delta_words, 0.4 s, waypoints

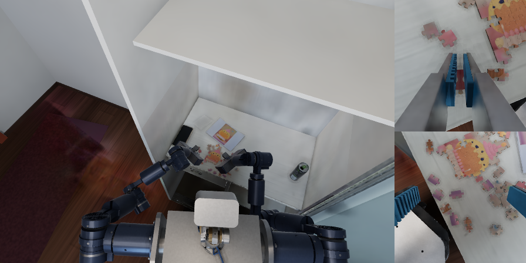R 139 1227 530, -29 90 34, 78 1 63, 92. L -11 1291 611, 35 87 34, 70 -1 -71, 7. Camera 1326, -1 86 51, 100 1 0

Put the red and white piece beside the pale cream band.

R right 0 L right 33 up 2 near 39 cw 30 close 7
